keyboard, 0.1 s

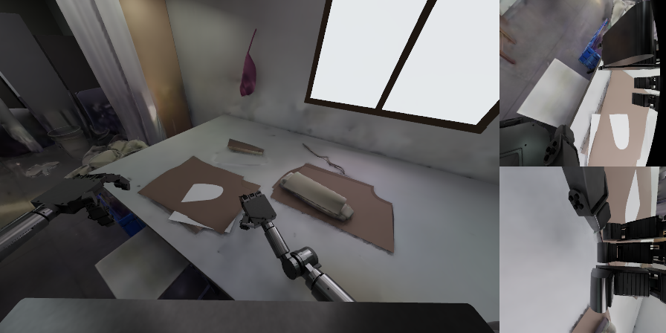R -7 618 450, -28 92 29, -9 27 -96, 0, tips -61 -87 115, -60 -96 120, -32 -95 97, -6 -90 64. L -473 453 354, 17 99 1, -40 5 92, 123, tips -61 49 146, -92 188 127, -70 213 122, -11 105 33. Base. Camera 669, 1 61 79, 100 -1 0

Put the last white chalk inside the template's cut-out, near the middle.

B 4 3 0.4
